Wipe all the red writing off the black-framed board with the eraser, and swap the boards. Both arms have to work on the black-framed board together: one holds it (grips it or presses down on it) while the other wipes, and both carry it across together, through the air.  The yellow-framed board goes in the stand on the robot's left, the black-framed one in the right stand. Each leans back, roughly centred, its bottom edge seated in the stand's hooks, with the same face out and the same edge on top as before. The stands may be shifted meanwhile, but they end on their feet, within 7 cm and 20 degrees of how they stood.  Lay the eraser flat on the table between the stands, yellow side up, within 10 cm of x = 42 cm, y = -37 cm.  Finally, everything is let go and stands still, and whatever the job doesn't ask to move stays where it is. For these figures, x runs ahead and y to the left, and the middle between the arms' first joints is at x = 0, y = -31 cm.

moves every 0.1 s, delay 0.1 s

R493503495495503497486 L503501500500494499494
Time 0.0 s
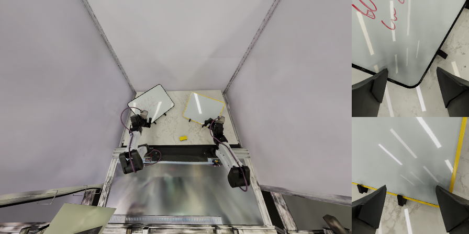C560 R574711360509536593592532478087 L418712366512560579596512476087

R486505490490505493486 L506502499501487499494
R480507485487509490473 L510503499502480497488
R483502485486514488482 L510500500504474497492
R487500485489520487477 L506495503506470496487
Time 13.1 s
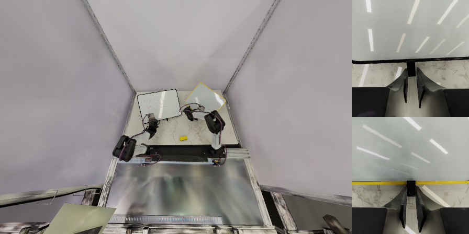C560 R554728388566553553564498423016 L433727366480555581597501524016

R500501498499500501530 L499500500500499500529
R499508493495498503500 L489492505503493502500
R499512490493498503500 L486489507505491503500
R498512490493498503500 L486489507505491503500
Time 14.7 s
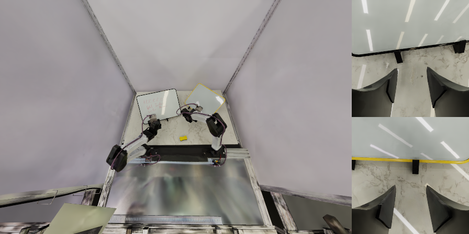C560 R544721383558556559571501430053 L441718360488553584599499515052

R470477528508480512508 L524511475483521511505
R468477532509478513505 L531508476483526510505
R467477537510477513508 L531509476483527511506
R466478541511476513505 L532510474482529511500
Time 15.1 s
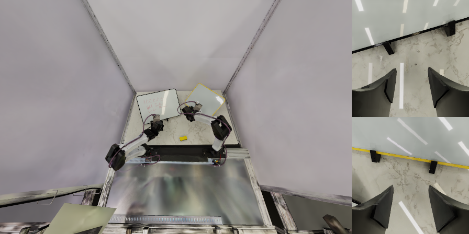C560 R537715387540558571581513443062 L448717355496561579600506500056

R466481542511476513509 L533511472482530512505
R466481543512475514506 L533510472482530512500
R465479544513475515509 L533509471483530511505
R465479544514475515505 L533509470483530511500
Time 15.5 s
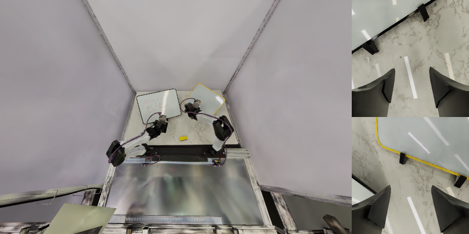C560 R529710398514556581590527466073 L459717350510571570595513473062

R464482543514474515508 L533509470483530511505
R464485542514474514505 L534508469483530511500
R463490541514474513506 L534508469483531511505
R463489540514474513500 L533507468483531511500
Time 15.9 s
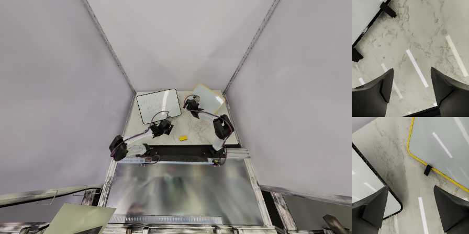C560 R522707408489549586591541488081 L470716345520579558585516449067

R462483539516473514500 L533507467483531511500
R461474541518473516500 L533507466483530511500
R461468541520474517500 L533507465483531511500
R461467539520474517500 L532506464483530511500
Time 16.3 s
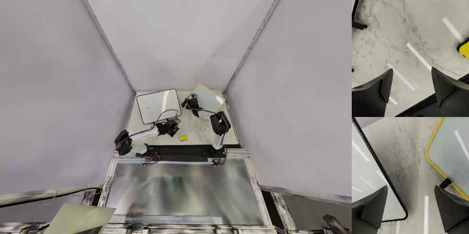C560 R516709414468543584587549508083 L481715341526586545571515431069

R462469535520473517500 L531506464483530511500
R465471531519474516500 L529506464483530511500
R474474524516480513500 L518507469486524509500
R479476519514483511500 L514507470487522509500
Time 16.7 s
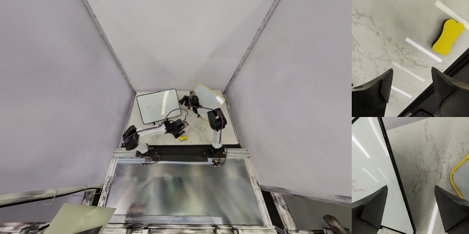C560 R508706422445529578575558531083 L493715335528591530552512415069

R482477515513486510500 L510507471488520508500
R483478516513488509500 L512506473488519508500
R487483516511490508500 L511506474488518507500
R491486514509493507500 L506507476489516507500
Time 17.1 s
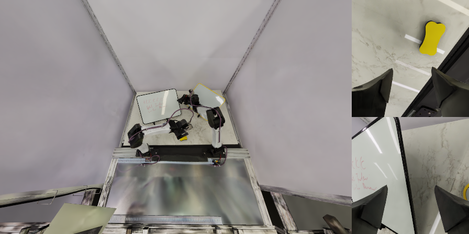C560 R503703424434521572567561543083 L499715332528594521539509408069

R494486513508495506500 L503506477490514506500
R497486512508497505500 L502506478490513506500
R497487512508498505500 L502506478491512506500
R498488512507499504500 L503506479491512506500
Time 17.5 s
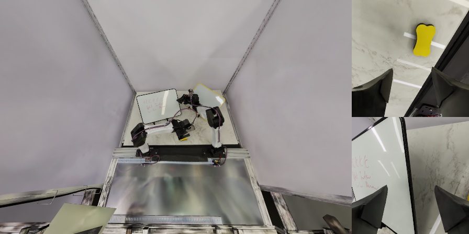C560 R502703425431519570564561547083 L502715330526595515532506405069

R498489513507499504500 L502507478491512506500
R499491511506500504500 L499506480491511505500
R500492507504500503500 L497506482492509505500
R500494503503500502500 L495506483493508504500
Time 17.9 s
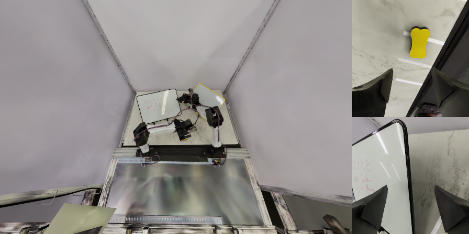C560 R501701427430514570562560550083 L504715329525596512527505404069

R499494501 L495506484493507504500
R499497500 L495506484493506504500
L495506483493506504500
L495505485494505503500
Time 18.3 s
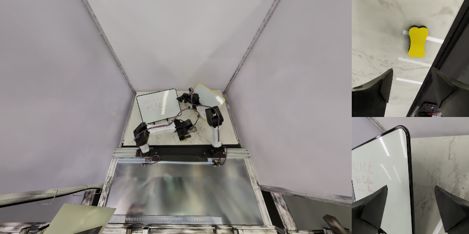C560 R501699428430511570561560552083 L504715327524597509524503403069

L497503490496504502500
R500502499 L498501495497502501500
L498501498
R499502499
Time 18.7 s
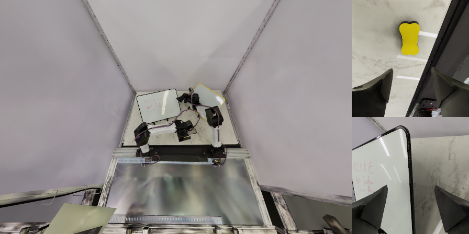C560 R501699428430511570561560552083 L503716324523597504521499402069

R500502499
L500500502
L500500502
L500500502
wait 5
R502499496500498506500 L506511504501500500500
R505497493501495512500 L511523507
R506495491502491518500 L514532509502501499496
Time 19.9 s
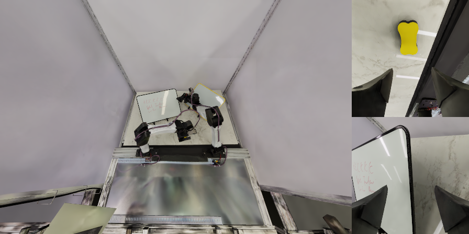C560 R501698428429509570558562552083 L504718324522598503520499402069

R509498490503489522500 L515536509
R497499501502488523500 L512534507503501498493
R484496508501487523500 L509533505
R470489517501486520494 L506532504502501500494
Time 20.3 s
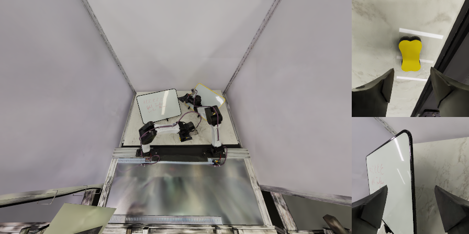C560 R503700428424496565544571555083 L508726326522597503520499402063

R465477520502488518494 L505530504
R473474513503491513500 L502523503
R474478507502491511492 L499515502
R476487505500492508493 L497509501
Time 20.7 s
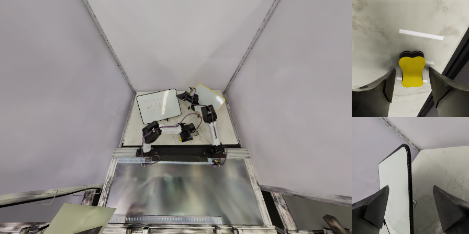C560 R496697436420484558527577558076 L510733327522597503520499402059

R478492508500493508495 L496508501
R483498505499495505500 L496508501
R485500503498495504489 L496508501
R486500502498495504489 L496508501
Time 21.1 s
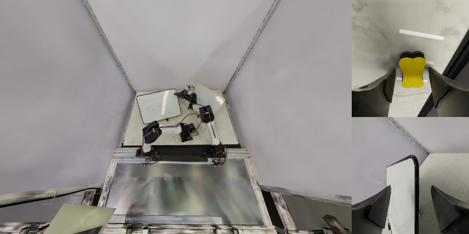C560 R490694439419477554518578560069 L510733327522597504520499402059

R486498503498496504492 L496507501
R486500502498496503500 L496508501
R487503502497496502500 L496508501
R489503501497496502500 L496508501
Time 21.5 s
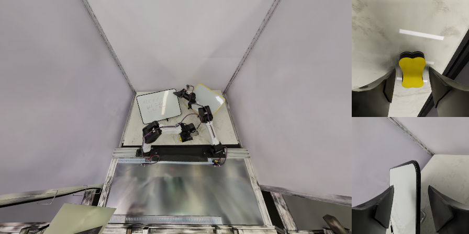C560 R488692441418474552513578561060 L510733327522597504520499402059

R492504501498497501483 L496508501
R493506500498498501483 L496508501
R494506500498498500471 L496508501
R494506500499498500482 L496508501
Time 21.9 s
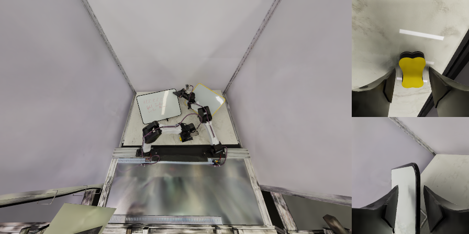C560 R486692442418473550511579560038 L510733327522597504520499402059

R495506500499498500472 L496508501
R495506500499499500483 L496507501
R495506499499499499489 L496508501
R495505499501499499495 L496507501
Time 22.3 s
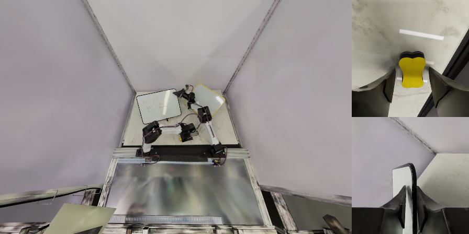C560 R486692442418473550509581558015 L510733327522597504520499402059

R496505499501500498495 L496508501
R495506499501500498495 L496508501
R496506499501500498504 L496507501
R496505499 L496508501
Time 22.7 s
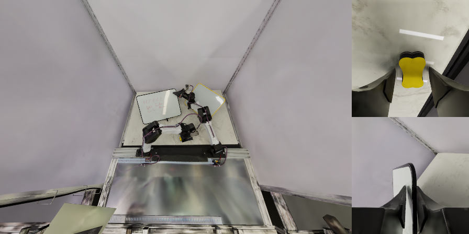C560 R486692442418473550509581558015 L510733327522597504520499402059

R496505499 L496508501
R496505499 L496508501
R497505499 L496508501
R497505499 L496508501
R497505499 L496508501
R497505499 L496508501
R497505499 L496507501
R497505499 L496507501
R498505499 L496508501
R498505499 L496507501
R499504500 L496507501
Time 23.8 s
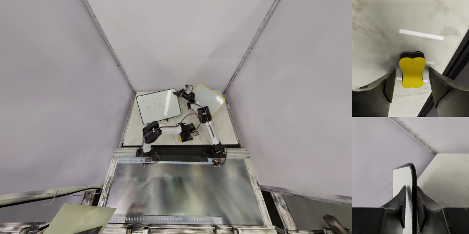C560 R486693442418473550510580559016 L510733327522597504520499402059

R499504500 L496508501
R499503500 L496508501
R499502500 L496508501
R500502499 L496508501
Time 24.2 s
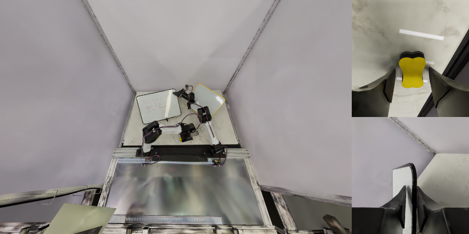C560 R486693442418474551510580559016 L510733327522597504520499402059

L496508501
L496507501
L496508501
L496501501502500500486
L496494501502500500486
L495495501501500500490
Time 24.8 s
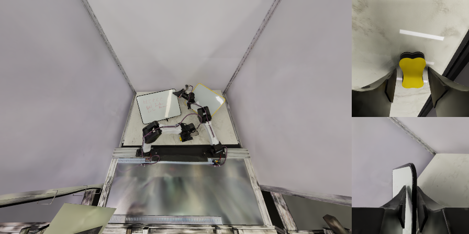C560 R486693442418474551510580559016 L510733327523597504520499402050

L495495500
L495495500
L496495500
L496495500
L496495500
L496495500
L497495500
